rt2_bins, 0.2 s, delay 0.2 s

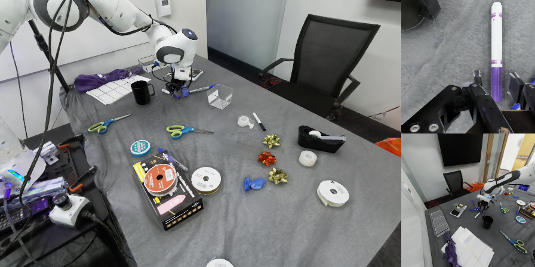R 685 171 37, -11 40 -91, 97 23 -2, 38. Camera 256 -730 615, 40 63 -67, 82 -58 -5

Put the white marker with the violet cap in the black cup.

0 128 128 125 128 129 127 145
